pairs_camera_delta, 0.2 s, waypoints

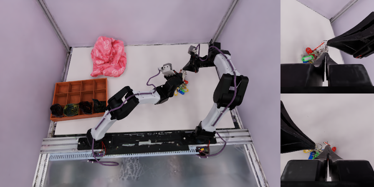R 277 -159 975, -84 -1 55, 31 -84 46, 2. L 249 -121 966, 38 -76 53, 69 -15 -71, 2. Camera 947, 0 -47 -89

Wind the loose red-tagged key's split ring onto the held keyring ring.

R: position x=+0 y=+0 z=+0 grip=-2 | L: position x=-5 y=+5 z=-21 rotation rx=-0.2 ry=-0.3 rz=+0.0 grip=-2
